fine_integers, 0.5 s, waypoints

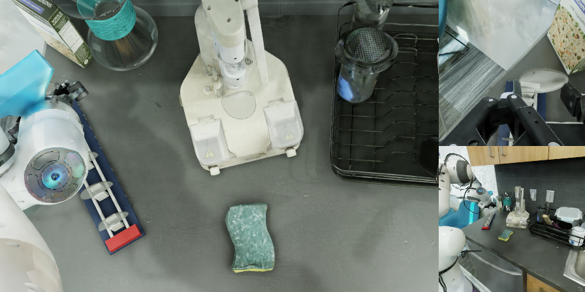R 670 386 101, 60 42 -68, 61 -80 4, 50. Camera 323 -10 888, 31 11 -95, 3 -99 -10
67006,38646,10146,-25424,-8809,-11284,5009

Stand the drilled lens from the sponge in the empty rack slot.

67791,39452,8144,-25779,-7358,-11495,1008
